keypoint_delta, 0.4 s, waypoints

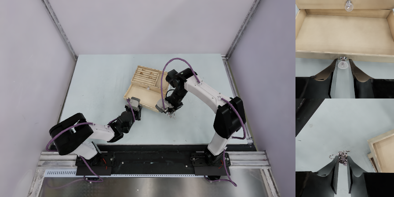R 106 804 394, -40 84 -36, -69 -1 73, 15. L -59 857 458, 36 21 91, 93 -4 -36, 18. Camera 952, -1 86 51, 100 1 0

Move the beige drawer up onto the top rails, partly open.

R500500500490500510510500489 L498501500485503504519501491
